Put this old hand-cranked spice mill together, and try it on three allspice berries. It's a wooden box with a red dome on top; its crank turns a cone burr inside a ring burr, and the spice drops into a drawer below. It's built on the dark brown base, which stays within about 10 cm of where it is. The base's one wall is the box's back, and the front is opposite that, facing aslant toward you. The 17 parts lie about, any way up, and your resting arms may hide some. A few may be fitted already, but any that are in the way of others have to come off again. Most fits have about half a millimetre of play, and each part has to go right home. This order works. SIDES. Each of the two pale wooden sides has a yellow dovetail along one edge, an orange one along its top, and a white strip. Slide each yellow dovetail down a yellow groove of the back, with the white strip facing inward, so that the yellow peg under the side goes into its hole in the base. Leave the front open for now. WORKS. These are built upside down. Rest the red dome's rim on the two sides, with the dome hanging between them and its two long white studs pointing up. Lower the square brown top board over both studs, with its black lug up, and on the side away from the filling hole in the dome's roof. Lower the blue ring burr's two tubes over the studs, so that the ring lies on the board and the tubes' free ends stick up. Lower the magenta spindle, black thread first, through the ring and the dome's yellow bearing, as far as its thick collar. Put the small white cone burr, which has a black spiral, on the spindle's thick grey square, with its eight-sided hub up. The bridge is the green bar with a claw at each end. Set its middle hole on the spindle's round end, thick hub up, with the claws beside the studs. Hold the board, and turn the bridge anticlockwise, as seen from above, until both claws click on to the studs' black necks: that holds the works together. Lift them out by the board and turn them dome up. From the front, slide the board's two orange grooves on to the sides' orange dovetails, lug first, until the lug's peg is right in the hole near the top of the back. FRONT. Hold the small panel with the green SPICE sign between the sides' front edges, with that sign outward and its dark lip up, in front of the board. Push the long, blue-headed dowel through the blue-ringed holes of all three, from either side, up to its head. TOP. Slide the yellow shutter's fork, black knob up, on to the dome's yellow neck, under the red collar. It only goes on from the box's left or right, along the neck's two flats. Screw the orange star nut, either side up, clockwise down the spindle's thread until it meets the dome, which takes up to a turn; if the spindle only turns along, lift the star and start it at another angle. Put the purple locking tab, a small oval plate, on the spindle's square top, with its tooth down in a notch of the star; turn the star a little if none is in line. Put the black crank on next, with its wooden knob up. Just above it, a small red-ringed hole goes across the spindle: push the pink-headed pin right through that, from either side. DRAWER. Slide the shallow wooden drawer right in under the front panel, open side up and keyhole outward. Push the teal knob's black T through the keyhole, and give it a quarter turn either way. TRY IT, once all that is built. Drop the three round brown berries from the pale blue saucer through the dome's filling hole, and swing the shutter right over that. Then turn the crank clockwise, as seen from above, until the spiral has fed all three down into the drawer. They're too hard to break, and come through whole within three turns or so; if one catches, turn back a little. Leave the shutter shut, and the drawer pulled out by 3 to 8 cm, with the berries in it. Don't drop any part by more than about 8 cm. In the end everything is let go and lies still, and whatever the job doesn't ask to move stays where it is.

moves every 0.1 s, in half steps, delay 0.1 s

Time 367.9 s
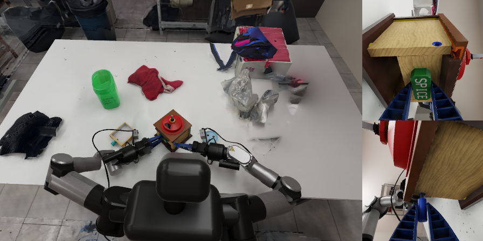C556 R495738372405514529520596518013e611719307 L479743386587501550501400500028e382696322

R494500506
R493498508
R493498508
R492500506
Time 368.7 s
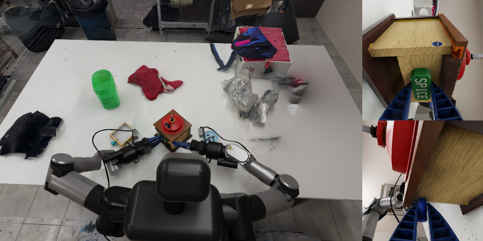C556 R494738374405514528520596518013e610719309 L479743386587501550501400500028e382696322

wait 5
R500498500501502502514 L504498500500502500514
R500498500501502502510 L504498500500502500509
R500500500500500500507 L502498499502502499507
hold
hold
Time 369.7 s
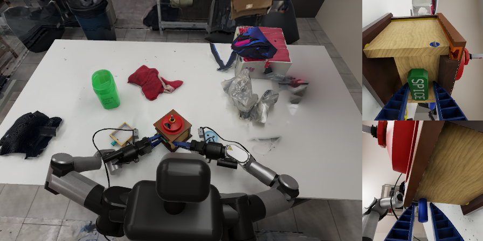C556 R493738374405513529519596518023e610720309 L479742386587500549500400500036e382696323

hold
hold
hold
hold
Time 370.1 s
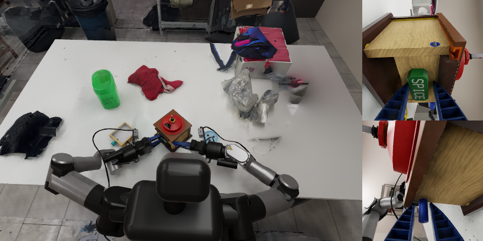C556 R493738374405513529519596518023e610720309 L479742386587500549500400500036e382696322

hold
R506500499 L490502494
R513500495 L480502488499498503500
R516498496 L471502488
R516496496 L473500487
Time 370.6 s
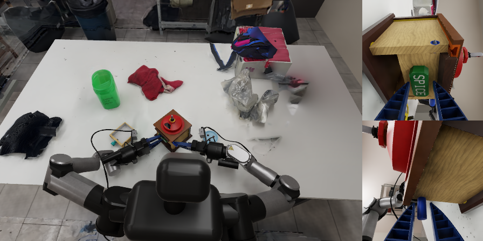C556 R495738374405514529520596518023e610719308 L477743385587501550501400500036e381694321

R513496495 L478500489501500502500
R520496494 L478498489505500509500
R525496491 L476494490507502512500
R528496492 L475492491507502514500
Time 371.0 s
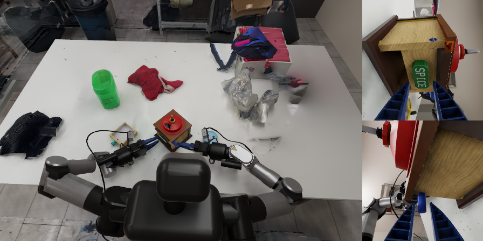C556 R499738372405514529520596518023e612719305 L472743382587503549505400498036e379691317

R522496495 L482492491507500512500
R512498498 L480492492509502518540
L477490492514506527540
L480490497511504521536
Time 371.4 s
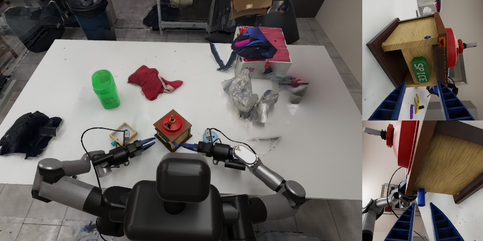C556 R502737371405514529520596518023e613718302 L467742380587511548517402492059e378686312

L482490496512504518517
L477492492514506522506
L475492495514504522500
L475492495513506520500
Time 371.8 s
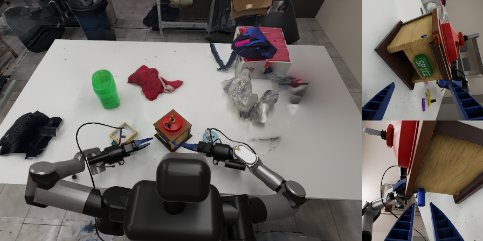C556 R502737372405514529519596518023e613718302 L463741379586521546531407483085e377680307

L476492493513508520500
L471494497514506522500
L482494500509502513500
L483494498509504513500
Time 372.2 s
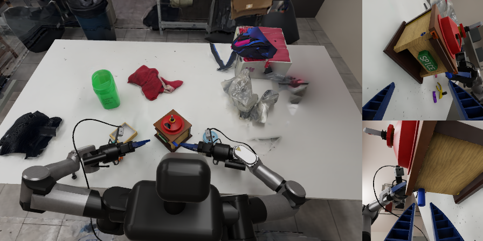C556 R502737372405514529519596518023e613718302 L458740377585529544543413474085e377677302

L478498493511508517500
L470496495512508518500
L478496498509504513500
L478496498509506513500
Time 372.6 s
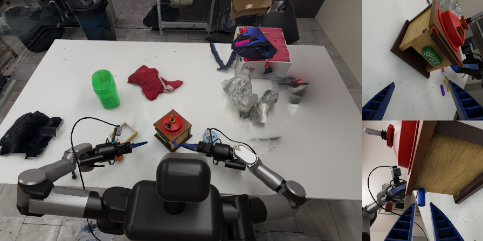C556 R502737372405514529519596518023e613718302 L453740376583535542551420467085e377674298

L477498494511508517500
L470496495512508518500
L478496496509506513500
L476498497509508513500
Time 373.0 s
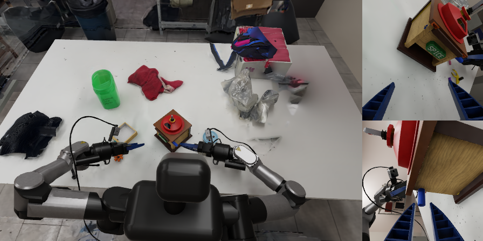C556 R502737372405514529519596518023e613718302 L449740375582542540557429459085e377673295

L472500494510510515500
L470500495511508517500
L476500497510508515500
L475498495507508514500e506484494
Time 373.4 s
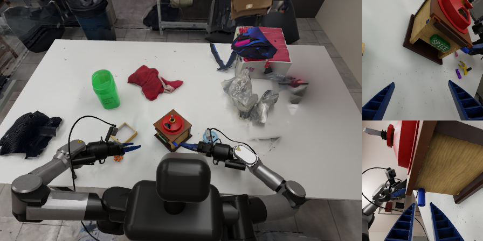C556 R502737372405514529519596518023e613718302 L444741373579548538561438450085e377671293

L472500494508510516500e506482494
L468504492509510518500
L475502495509508513500
L475500495509510513500
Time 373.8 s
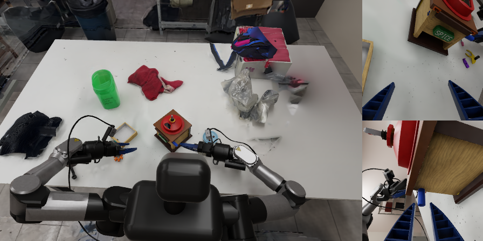C556 R502737372405514529519596518023e613718302 L439741372577554535563447443085e378669292

L474500493508512516500
L472500494511512517500
L478500496509510513500
L475502495507510512500
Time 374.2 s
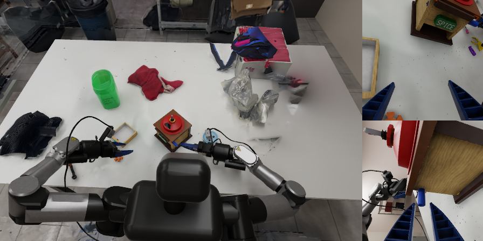C556 R502737372405514529519596518023e613718302 L433742370573560532563458434085e378667290

L472502494508514516500
L469502494509514518500
L479500495508510511500
L479502495508510511500
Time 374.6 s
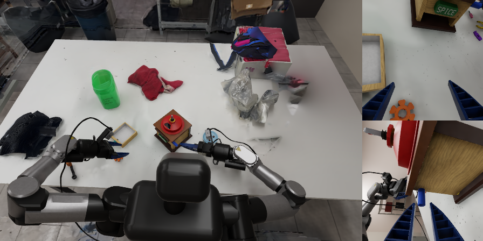C556 R502737372405514529519596518023e613718302 L428743368570566529560468427085e379667290

L475506495508514516500
L473504496508516516500
L483500498506510511500
L485502497506510511500
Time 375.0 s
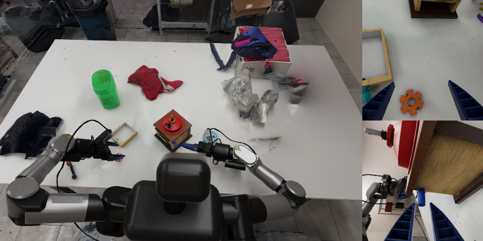C556 R502737372405514529519596518023e613718302 L424744367566570526556477421085e379666289

L484504495507514512500
L480504497507514512500
L483504498506512511500
L490502498504508507500
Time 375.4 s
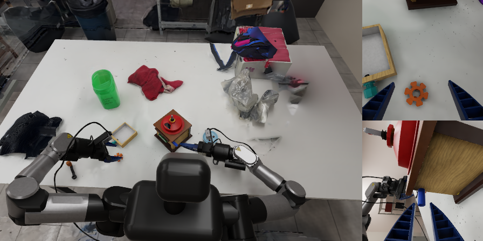C556 R502737372405514529519596518023e613718302 L420746366562575524551484415085e379666290

L493502499504508507500
L490504498505510509500
L490504498505510509500
L491504500504510507500
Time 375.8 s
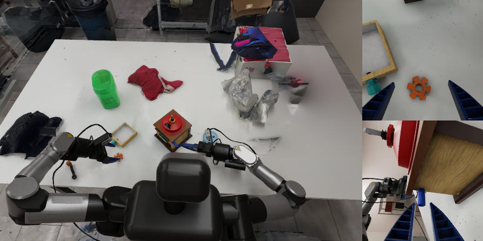C556 R502737372405514529519596518023e613718302 L418747365558578521546490412085e379666290

L493504499503508505500
L493504499503508505500
L495502498501508506500
L496502500501508506500
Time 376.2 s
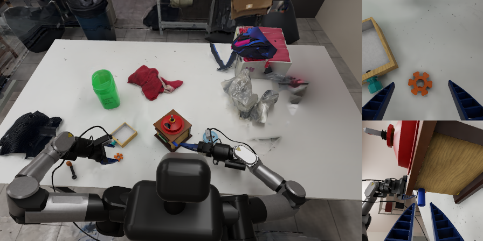C556 R502737372405514529519596518023e613718302 L416748364556581519541493409085e379667290

L496502500504508507500
L494504501504508507500
L496504500503508505500
L495504498503508505500
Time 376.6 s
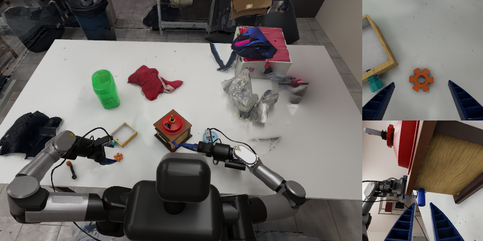C556 R502737372405514529519596518023e613718302 L415749364553583517536496407085e379667291

L495504498503508505500
L495504498503508505500
L496504500503508505500
L498500501502504504500
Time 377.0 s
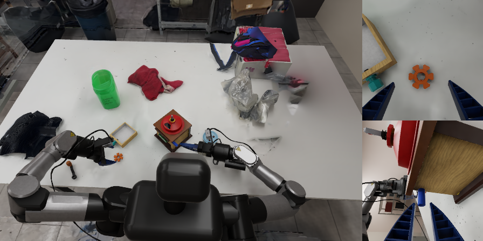C556 R502737372405514529519596518023e613718302 L413750364551585516531499405085e379667292

hold
hold
hold
L503508501
L505516502
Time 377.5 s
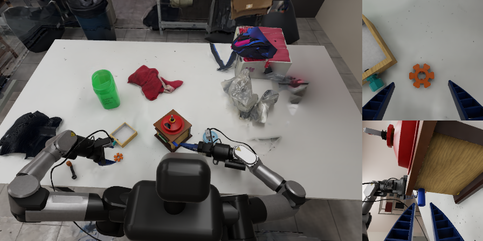C556 R502737372405514529519596518023e613718302 L413750364550585516530500405085e379667292

L507518501
L507518501500502500500
L505516502
L504514500
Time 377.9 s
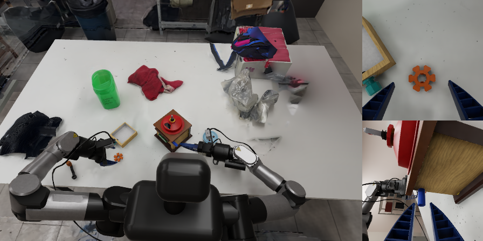C556 R502737372405514529519596518023e613718302 L414753364550585516530500405085e378668293

L504512500
L504512500
L503510501
L503510501
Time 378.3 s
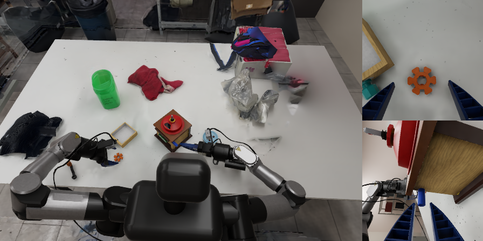C556 R502737372405514529519596518023e613718302 L415756365550585515530500405085e378669294

L504510500501500502500
L504510500
L504508500
L503508501
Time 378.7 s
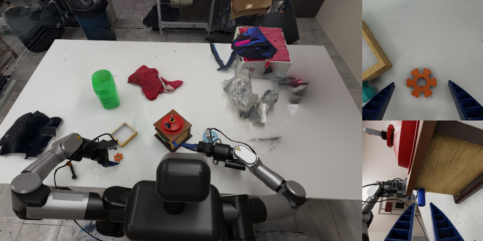C556 R502737372405514529519596518023e613718302 L416757365549585516530501404085e378669294

L504508500
L504510500
L504510500
L504510500
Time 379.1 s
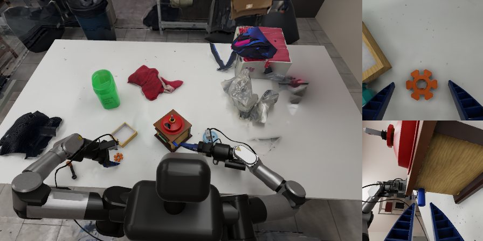C556 R502737372405514529519596518023e613718302 L416759365549585516530501404085e378670295

L505510502
L504506500
hold
hold
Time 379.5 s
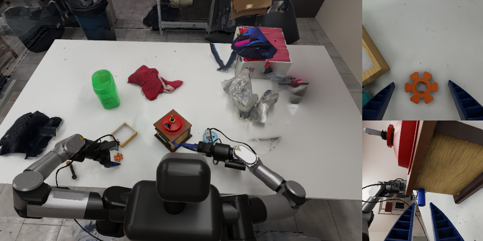C556 R502737372405514529519596518023e613718302 L417760365550585516529500404085e378670296

L500502500500500500460
L500502500500500500460
L500500500500500500460
L500500500500500500460
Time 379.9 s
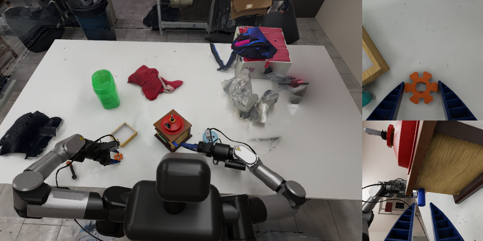C556 R502737372405514529519596518023e613718302 L417760365550585516530500404051e378670296

L500500500500500500460
L500500500500500500460
L500500500500500500460
hold
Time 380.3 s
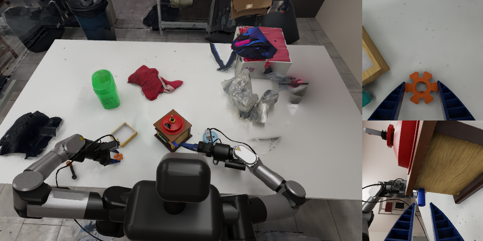C556 R502737372405514529519596518023e613718302 L417760365550585516530500404050e378670295

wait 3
L503470501
L506440503498496501490
L521412514501488502490
L534404518502484504490
L550404526500480504490
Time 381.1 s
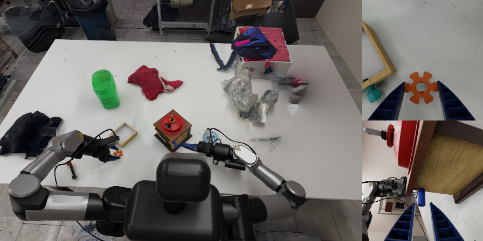C556 R502737372405514529519596518023e613718302 L420748366548586517536498407050e379667293

L562408531500476504490
L572414534502478504490
L577420534502478504490
L582424536502478504490
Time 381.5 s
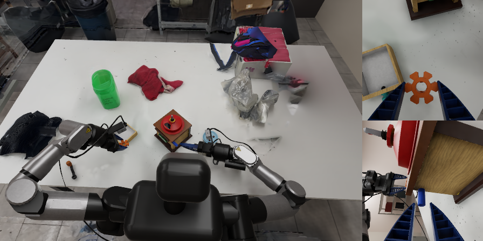C556 R502737372405514529519596518023e613718302 L432731372541588524554498416049e379667296

L588426537504480503490
L591430540503480501490
L592432542503480501490e539546633
L568450530504488500490e538524593
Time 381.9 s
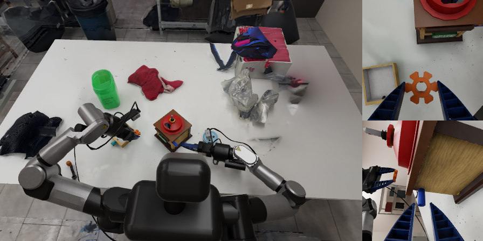C556 R502737372405514529519596518023e613718302 L448718380533589530569499428049e381674314

L542468516504494498490
L522480511502494499490
L524482510500494500490
L522484511501492502490e519478515
